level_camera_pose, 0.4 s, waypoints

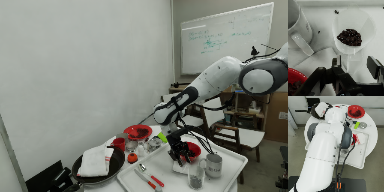R 180 550 624, 34 81 -47, -81 0 -59, 46. Camera 639, -2 26 97, 100 7 0
R545637406534581453419500441046

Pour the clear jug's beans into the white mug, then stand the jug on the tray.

R547641404533582454419500441046
